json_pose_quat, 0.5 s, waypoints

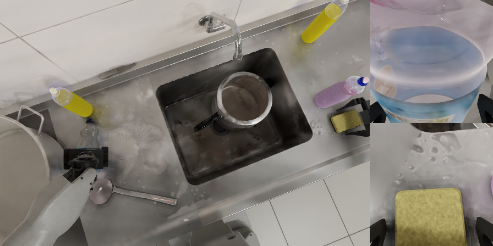R 336 -606 318, 6 60 -80, 100 -8 1, 89. L 541 312 334, 33 25 -91, 28 90 35, 89. Camera 400 1 1197, 15 -6 -99, -34 -94 0
{"right": {"position": [0.336, -0.606, 0.318], "rotation": [0.212, -0.696, -0.643, -0.240], "gripper": 0.089}, "left": {"position": [0.541, 0.312, 0.334], "rotation": [0.146, 0.167, 0.962, 0.156], "gripper": 0.089}}

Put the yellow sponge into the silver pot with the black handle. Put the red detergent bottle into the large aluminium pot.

{"right": {"position": [0.336, -0.608, 0.317], "rotation": [0.210, -0.694, -0.646, -0.238], "gripper": 0.045}, "left": {"position": [0.544, 0.310, 0.334], "rotation": [0.148, 0.167, 0.962, 0.156], "gripper": 0.056}}
